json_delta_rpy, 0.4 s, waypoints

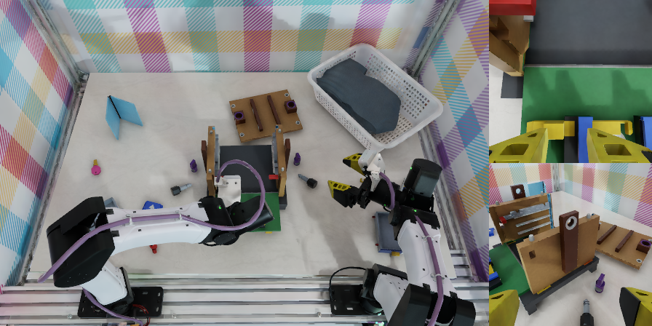R 259 -227 190, 59 78 -21, 80 -60 1, 69. L 209 36 92, 59 -1 -80, 1 -100 2, 27. Camera -159 -6 967, 50 1 -87, -1 -100 -1

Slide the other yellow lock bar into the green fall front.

{"right": {"position": {"x": -0.1, "y": 0.2, "z": 0.2}}, "left": {"position": {"x": -3.3, "y": 11.9, "z": 10.6}, "rotation": {"roll": 1.5, "pitch": 0.0, "yaw": 0.6}}}
